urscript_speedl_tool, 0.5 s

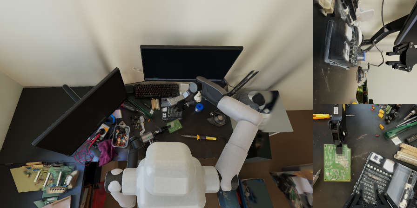R 129 1049 428, -38 90 -19, -43 0 90, 18. L 86 1109 321, 89 11 44, 10 -99 5, 4. Camera 1192, -1 91 41, 100 1 0

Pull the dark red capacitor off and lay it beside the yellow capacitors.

speedl(in_tool([0.000, 0.001, 0.000, 0.00, 0.00, 0.00]), a=5) # right
rq_move(188) # right
speedl(in_tool([0.001, -0.032, 0.008, 0.29, 0.00, 0.00]), a=5) # left
rq_move(255) # left
